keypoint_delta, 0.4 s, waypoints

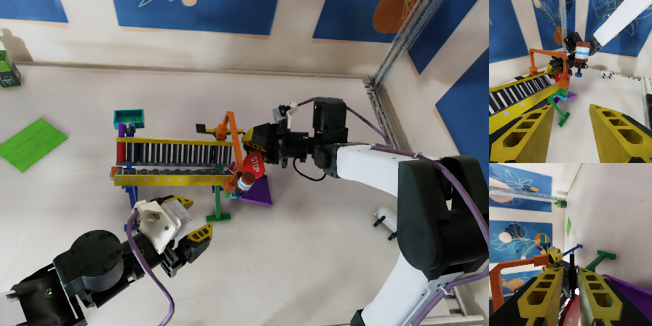R 74 573 419, -95 27 17, 29 96 4, 18. L -17 512 215, 72 17 67, 68 0 -73, 46. Camera 699, 10 84 54, 99 -12 0

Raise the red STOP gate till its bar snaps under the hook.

R495498496502497511498489512 L500500500496501503503500497
